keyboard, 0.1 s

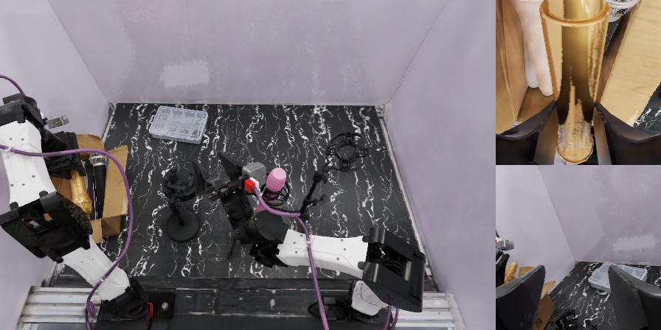R -80 543 350, -39 -41 83, 79 31 52, 64. L -472 690 398, -3 98 21, 94 -5 34, 33. Camera 899, 1 85 53, 100 -1 0

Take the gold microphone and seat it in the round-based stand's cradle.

L> d11 r3 s1 q3 l3 x33
